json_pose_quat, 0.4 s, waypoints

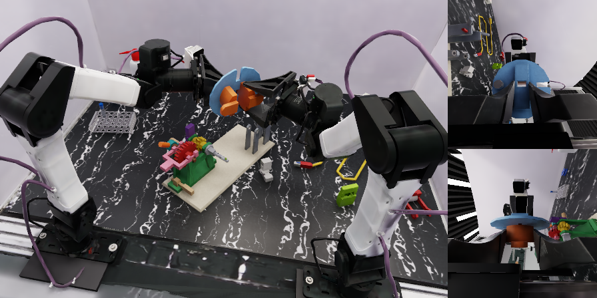R 322 -35 255, 44 89 14, 8 11 -99, 61. L 332 12 261, 33 -94 -8, -7 -10 99, 32. Camera -351 -97 716, 71 13 -69, 18 -98 0
{"right": {"position": [0.322, -0.035, 0.255], "rotation": [0.732, -0.641, 0.143, -0.179], "gripper": 0.061}, "left": {"position": [0.332, 0.012, 0.261], "rotation": [0.664, 0.728, 0.088, 0.147], "gripper": 0.032}}

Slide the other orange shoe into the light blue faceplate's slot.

{"right": {"position": [0.338, -0.047, 0.251], "rotation": [0.727, -0.634, 0.170, -0.200], "gripper": 0.021}, "left": {"position": [0.332, 0.015, 0.258], "rotation": [0.665, 0.729, 0.088, 0.138], "gripper": 0.000}}
